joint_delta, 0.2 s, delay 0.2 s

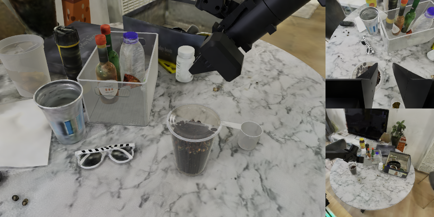R joints 4 97 65 -22 -20 -19, 421 84 204, 53 37 -77, 51 -86 -7, 27. Camera 160 383 437, 58 -49 -65, -64 -77 1

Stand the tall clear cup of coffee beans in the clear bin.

R499483451526503504499
